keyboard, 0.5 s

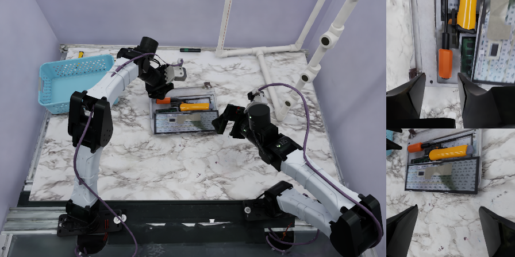R 146 803 469, -40 47 78, 88 45 17, 88. L -81 859 633, 53 83 18, 16 12 -98, 46. Camera 964, 4 87 48, 100 -4 0

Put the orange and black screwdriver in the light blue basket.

L> f2 w1 e1 x1
